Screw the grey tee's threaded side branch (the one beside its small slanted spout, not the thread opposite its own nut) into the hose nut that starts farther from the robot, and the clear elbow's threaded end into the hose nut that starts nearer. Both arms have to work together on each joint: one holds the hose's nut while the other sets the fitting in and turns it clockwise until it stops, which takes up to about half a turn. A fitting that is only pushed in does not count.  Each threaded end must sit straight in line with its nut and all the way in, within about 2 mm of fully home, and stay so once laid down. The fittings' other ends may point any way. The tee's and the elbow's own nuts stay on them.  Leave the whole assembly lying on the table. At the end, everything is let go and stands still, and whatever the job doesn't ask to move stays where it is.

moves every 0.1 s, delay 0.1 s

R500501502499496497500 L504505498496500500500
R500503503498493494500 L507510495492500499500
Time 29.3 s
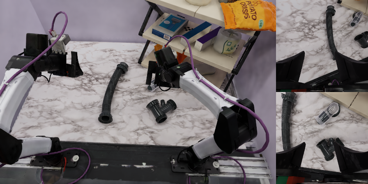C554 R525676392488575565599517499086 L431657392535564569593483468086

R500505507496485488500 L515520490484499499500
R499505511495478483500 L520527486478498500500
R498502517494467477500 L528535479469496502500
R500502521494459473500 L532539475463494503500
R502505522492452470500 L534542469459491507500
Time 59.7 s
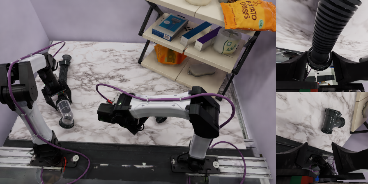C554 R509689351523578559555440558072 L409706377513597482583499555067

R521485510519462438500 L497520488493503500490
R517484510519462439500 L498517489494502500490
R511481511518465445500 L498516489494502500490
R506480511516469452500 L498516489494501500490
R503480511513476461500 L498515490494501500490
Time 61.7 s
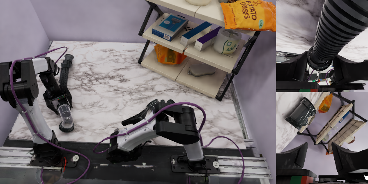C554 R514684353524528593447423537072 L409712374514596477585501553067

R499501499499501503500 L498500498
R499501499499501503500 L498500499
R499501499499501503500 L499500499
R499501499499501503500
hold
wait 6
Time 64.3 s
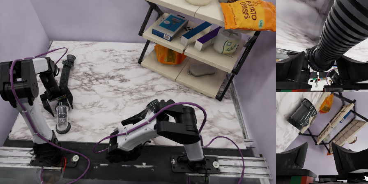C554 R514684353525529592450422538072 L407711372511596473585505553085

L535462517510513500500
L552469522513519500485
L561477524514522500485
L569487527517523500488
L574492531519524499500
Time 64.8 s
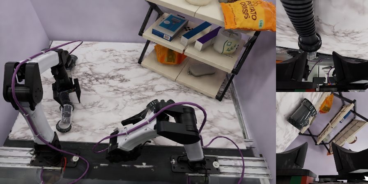C554 R514684353525529592450422538072 L422701378505598482595501532071

L577496534522524498500
L578498537523523498500
L579502537522523497500
L580504536522522497500
L582503533522522496500
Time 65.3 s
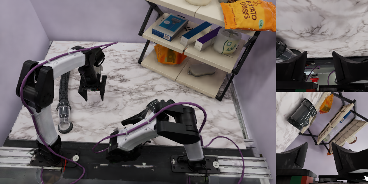C554 R514684353525529592450422538072 L448699383504600497600496500071

L583501531522522495500
L585499528522522493500
L587498526522522493500
L587498522521523492500
L589497520521523491500
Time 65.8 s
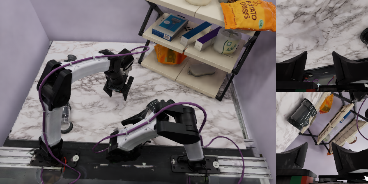C554 R514684353525529592450422538072 L480702388511598514594494467071

L590496516521523490500
L591495513521523489500
L592493509520523488500
L594492506520523487500
L592491503519523486500
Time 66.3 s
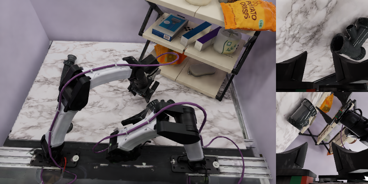C554 R514684353525529592450422538072 L507703388523594524582495443071

L590490500519522486500
L581490499517520486500
L574489499515517487500
L559488501512513488500
L548488503511510489500
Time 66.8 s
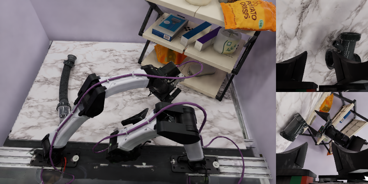C554 R514684353525529592450422538072 L533704385539587529563497423071

L533489504508507491500
L526489504507505492500
L523488505506503492500
L522488504505502492500
L521489504505502492500
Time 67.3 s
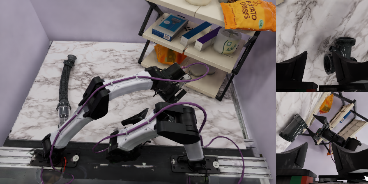C554 R514684353525529592450422538072 L540703385544585530558499418071

L520490504505502493500
L518491503504502494500
L515493502503501495500
L509495501502500496500
L503498501
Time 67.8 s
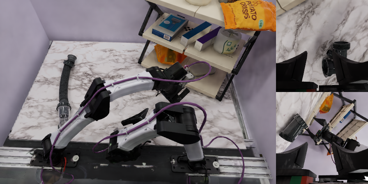C554 R514684353525529592450422538072 L545701386548582532556499417071

hold
L496501501
L495502500
L495502500
L496501499
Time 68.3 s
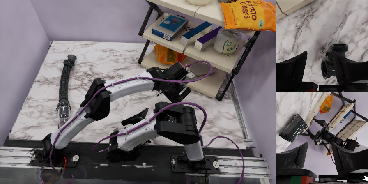C554 R514684353525529592450422538072 L547701386551580533556499417071

L497500499
L497498499
L498497500
L499495500
L500495500
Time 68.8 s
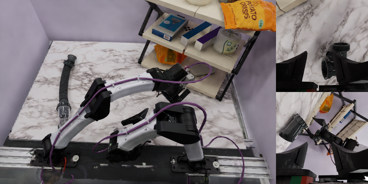C554 R514684353525529592450422538072 L546702386549581532556499417071

L500495500
R501501498 L503492498501500499500
R502502496 L505489496502499498500
R503505492 L515485489503498496500
R505507487 L524481483505498493500
R507510483 L535481476507497490500
R510513482 L542484473508497488500
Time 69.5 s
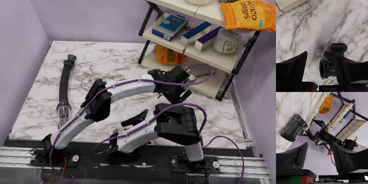C554 R513684351522529593451421537072 L548701383549580535557501418071

R512514485499502496500 L541493480508496487500
R513513488499503496500 L537503487507495487500
R513510493499503495500 L527517498506495490500
R511509496499503495500 L516532504504495494500
R511508497499503494500 L508538507502496497500
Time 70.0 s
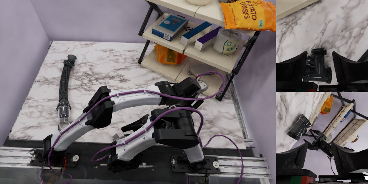C554 R513686346521530593453420536072 L560698373557571540558500418071

R510507498499502494500 L507536506502497498500
R510507498499502494500 L508528505501499497500
R509507498499502494500 L508524505
R508506498500502494500 L506523504
R505504499500501496500 L505520503
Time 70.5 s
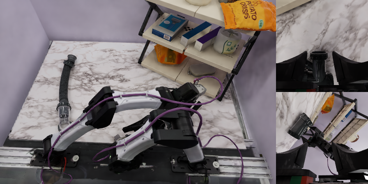C554 R515687346523530593452420537072 L560705373558569543560500420071

R503501499 L504520503
L503520502
L502521502
L502521502
L501520502
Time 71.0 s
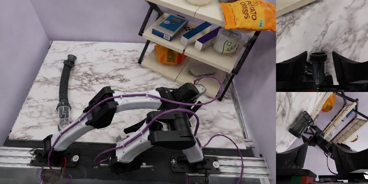C554 R516688346525529593449423538072 L561705374559568544560499420071

L499517501
L499508501
hold
L501494501
L501494502
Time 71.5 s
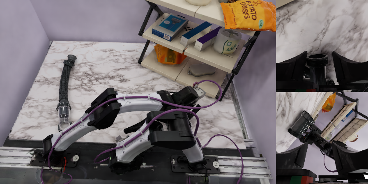C554 R516688346525529593449423538072 L561712374558570543560500420071

L501495501
L501495501
L501495501
L501495501
L501495500
L501495500
L501495500
L501495500
L501496500500500500460
L501495500500500500460
L501495500500500500460
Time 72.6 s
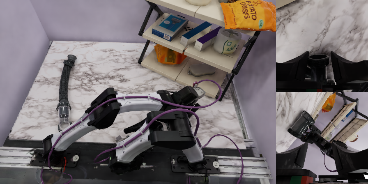C554 R516688346525529592449422538072 L561712374558569543560500420057

L501496500500500500460
L500498499500500500460
L500500499500500500460
L498495500
L497490500499499500490
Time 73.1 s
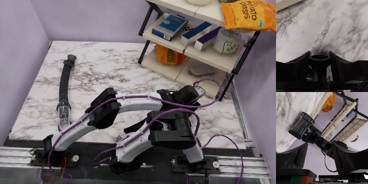C554 R516688346525529592449422538072 L562710374558569543560500420053

L489482504495494499490
L483474507491490496490
L469464515484482493490
L458454520478476489490
L445453523471468486490
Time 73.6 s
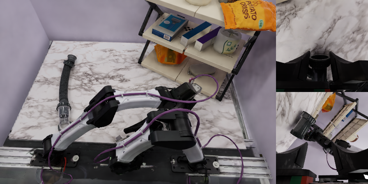C554 R516688346525529592449422538072 L558711376554573543566495425053

L438460523466464485490
L442473517466466486490
L448487510467470488490
L463496500473478491490
L473499493478484493490
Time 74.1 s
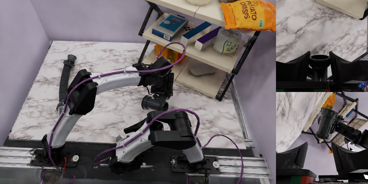C554 R516688346525529592449422538072 L535695391548578540587462469053

L486498488485491495490
L493496487491496497490
L496494487494499498490
L496494489496501498490
L496494490497501499490
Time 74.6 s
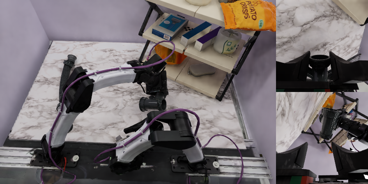C554 R516688346525529592449422538072 L531697391547581535588455486053

L496494491
L497494493
L498496494
L499500496
L499504497
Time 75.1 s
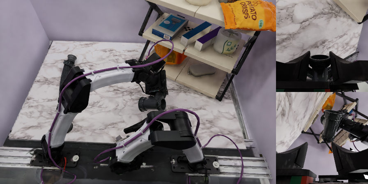C554 R516688346525529592449422538072 L530694389548581533587454486053

L500505498
L500504499
L501502500
L501502501
L501502501
hold
L501502501
hold
L501502501
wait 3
R500498505500501501500
R500496509499503502500
R500491519499506504500
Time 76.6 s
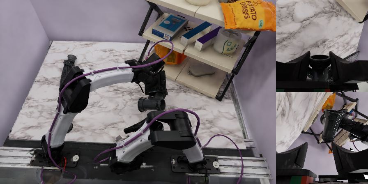C554 R516688346525529592450422538072 L529695388548582533588454486053

R500487528499509506500
R500486535499511507500
R500486538499510506500
R501493537499506504500
R502499535500503503500
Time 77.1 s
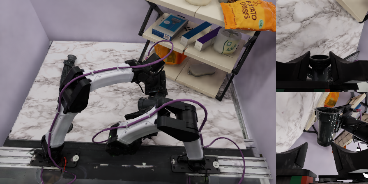C554 R518683356536533588460420546072 L529695388548582533588454486053

R503505531
R503508528
R503509521 L501498501
R500508516 L500498500
R498505510
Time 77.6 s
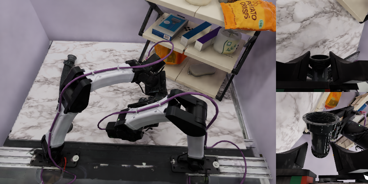C554 R521684366537535586463421548072 L530695389548582532588454486053

R498504507
R500502505
R501501504
R503501504
R503501503
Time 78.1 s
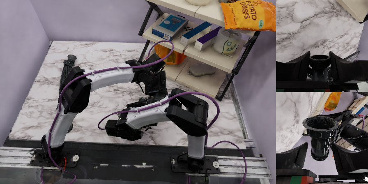C554 R519685367536535587462421548072 L530695389548582532588454486053

R503501503
hold
hold
hold
hold
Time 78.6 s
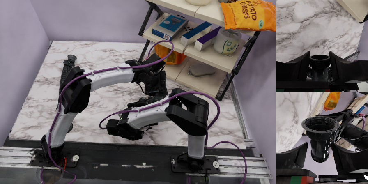C554 R520685368536534587463420546072 L530695389548582532588454486053

hold
hold
R500499500499500499460
R500499500499500499460
R500499500500500499460 L500500500500500500520
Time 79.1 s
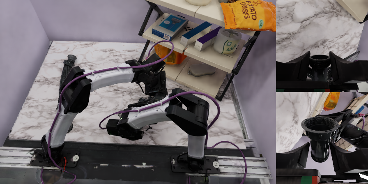C554 R520685368536534587463419546061 L530695389548582532588454486053

R500499500500500500460 L500500500500500500520
R500499500499500500460 L500500500500500500519
R500499500499500500460
hold
hold
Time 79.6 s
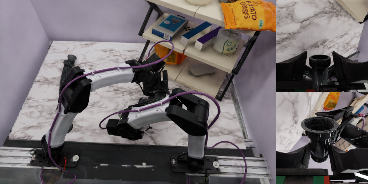C554 R520685368536533587463420546049 L530695389548582533588454486072

hold
L499496505500500500514
L498493510500500500514
L492488519501500500511
L486484529
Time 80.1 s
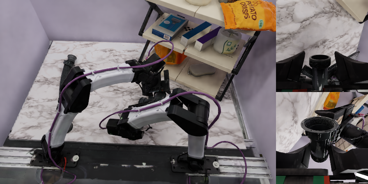C554 R520685368536534587462420546049 L530695389548582533588454486084

L473484541503499501500
L463487546504499503500
L450494546506500505500
L443495544508500505500
R502501501496501501490 L436496541509501505500
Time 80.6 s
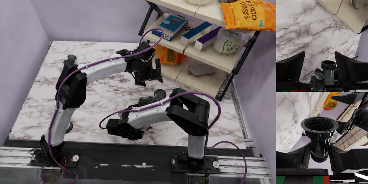C554 R520685368536534587462420547049 L518691405546581538589455489085

R504502501492502502490 L433495540511501504500
R509504502483505504490 L435492541513501503500
R512507502476507505490 L436493542514501503500
R515510502465507509490 L436494540514501504500
R517512501457506513490 L435495539514501504500
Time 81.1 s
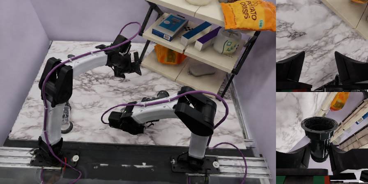C554 R524686369540548578469427560049 L491693419538580546592462491085

R516514498452502519490 L433496538514501505500
R513514497449497524490 L432496537514501506500
R505513495454489532490 L432495536514501507500
R498512495459482538490 L432495535514502507500
R491506496471475545490 L431495532513501508500
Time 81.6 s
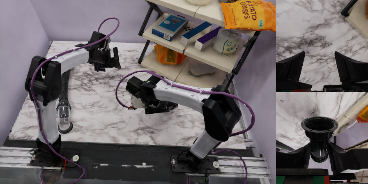C554 R536687371527588539491462592049 L464695432530577557595470492085

R484501499481470550490 L430495531513501509500
R479495503495466552490 L429496529512501510500
R475491506506464553490 L428495528512501510500
R472485510518463551490 L427496527512501511500
R470477515527464550490 L426498525511500511500
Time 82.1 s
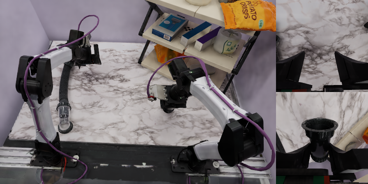C554 R542685370472593524489472595049 L435696442519573566598480494085

R469473517532467544490 L428500523510500512500
R470469518534470539490 L431503522508500512500
R471471515530475532490 L440506519507501511500
R474473513526479526490 L448509518505501510500
R476478509519484520490 L462510516504502508500
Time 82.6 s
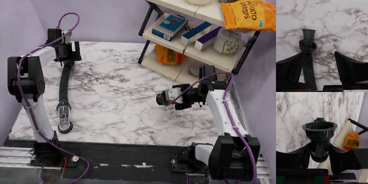C554 R541680373434567534486444582049 L409694448507567574600492498085

R479483507513487515490 L473508515503503506500
R483487505509490511490 L485504513503503504500
R486490504507493510490 L492500513503503503500
R487492504505494509490 L496499512503503502500
R488493504504495509490 L497499512503503502500
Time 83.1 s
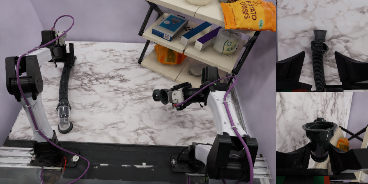C554 R537677374425556535484433572049 L399697450502567574600498499085

R489494504503495508490 L497499512503502501500
R491496502502496507490 L497499512503502501500
R493498501501497505490 L497500510
R496499500500498503490 L498500506
R498499499 L498499502
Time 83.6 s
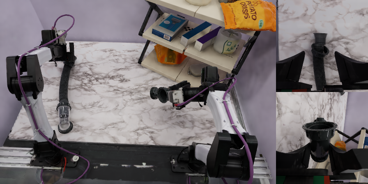C554 R535675375420549534486429569049 L399697452503565576600499497085

L499498501
hold
hold
hold
hold
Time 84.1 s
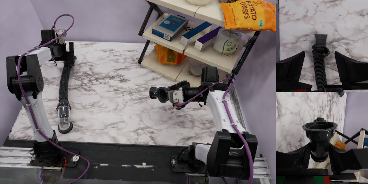C554 R535675375419548533486429569049 L398696453503565576600499496085

hold
L501501500502504500500
L501500501504507499500
L503502503510515498500
L504507503513521497500
L506520500512522498500
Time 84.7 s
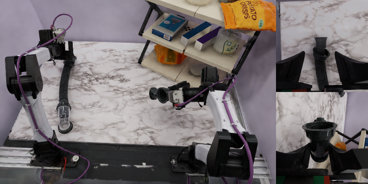C554 R534675375419548533486430570049 L398694455507561579600499492085

R501499502 L508528500511520498500
R501499502 L510537500507514499500
L512544498504510499500
R501499502 L509541496501506499500
L507535495501504499500
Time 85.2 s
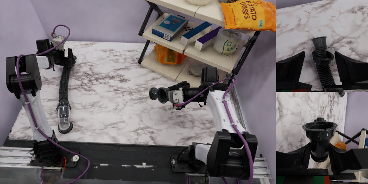C554 R534675375419548533486430570049 L398704456524551583596499473085

L505525495
L504519494
L504515493
L504513492
L504513491
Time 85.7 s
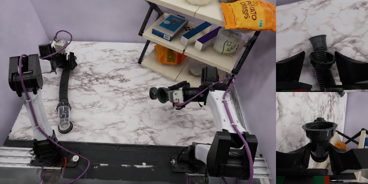C554 R535675375419549533486430570049 L399709457526548584596500471085

L504515490497501499500
L504515489496501499500
L504515489496500499500
L503514490496500499500
L503509494
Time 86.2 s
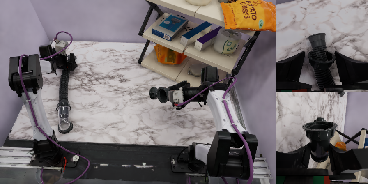C554 R535675375419549533486430570049 L399710457526548584596500470085

L502504498
hold
hold
hold
L501500500500500500460
L501500500500500500460
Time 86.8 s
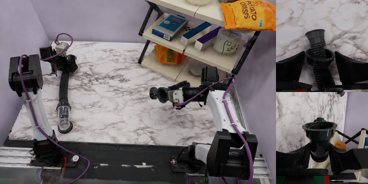C554 R535675375419549533486429569049 L399713455526550582596499471080

L501500500500500500460
L500500500500500500460
L500500500500500500460
L499500500500500500460
L501496501498499501490
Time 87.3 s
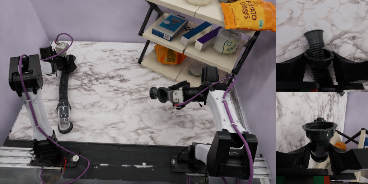C554 R535675375419549533486429569049 L400713455526550582595498470067

L501492501496498502490
L506485502492497503490
L510477502488496504490
L523469502485499505490
L534461501485501506490
L547457498487506507490
L555456496489509507490
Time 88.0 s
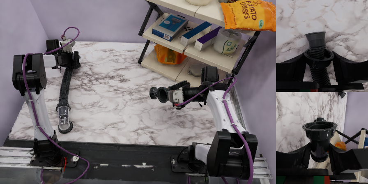C554 R535675375419549533486429569049 L406711455525562575595497470067

L563457493491513507490
L567458493493515507490
L568461491495518506490
L569465490496519506490
L567474483496520506490
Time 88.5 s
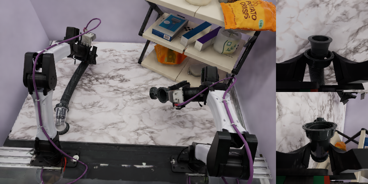C554 R535675375419549533486429569049 L435701452534574558588498452067

L565479476496521505490
L563482466497523505490
L562480462499525504490
L561479458501527502490
L562475454502528501490
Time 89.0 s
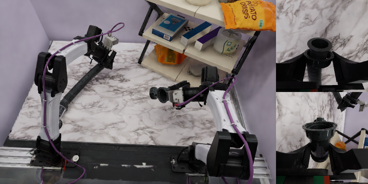C554 R535675375419549533486429569049 L461700441543580542571499430067

L563472451502529499490
L563470448502529498490
L561468446503532494490
L557468445504534490490
L550469443504538484490
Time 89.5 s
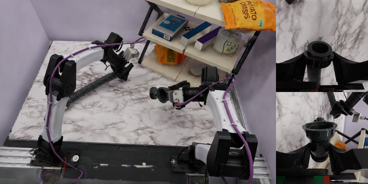C554 R535675375419549533486429569049 L485702423552583522543497410067

L545471441503541479490
L541473442504544472490
L540473444504547466490
L538472449505545465490
L536468456505542465490
